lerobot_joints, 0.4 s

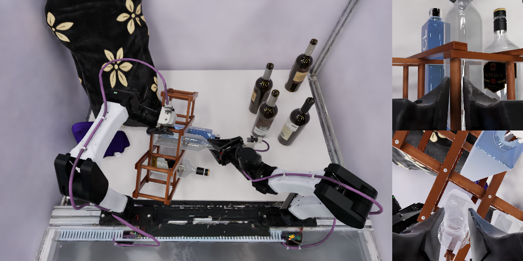R joints 52 75 18 42 17 105, 242 -21 158, 80 54 -26, -31 0 -95, 31. L joints -14 87 79 -70 53 87, 262 123 224, -6 -80 -59, -97 20 -17, 12. Camera -160 12 968, 49 3 -87, 1 -100 -3
{"right_j1.pos": 51.7, "right_j2.pos": 74.9, "right_j3.pos": 17.7, "right_j4.pos": 41.6, "right_j5.pos": 17.5, "right_j6.pos": 104.7, "right_grip.pos": 36, "left_j1.pos": -13.8, "left_j2.pos": 86.8, "left_j3.pos": 79.1, "left_j4.pos": -69.9, "left_j5.pos": 52.7, "left_j6.pos": 86.7, "left_grip.pos": 15}

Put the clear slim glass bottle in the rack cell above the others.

{"right_j1.pos": 53.0, "right_j2.pos": 77.8, "right_j3.pos": 21.7, "right_j4.pos": 45.7, "right_j5.pos": 20.5, "right_j6.pos": 107.0, "right_grip.pos": 0, "left_j1.pos": -13.8, "left_j2.pos": 86.8, "left_j3.pos": 79.1, "left_j4.pos": -69.9, "left_j5.pos": 52.7, "left_j6.pos": 86.7, "left_grip.pos": 0}
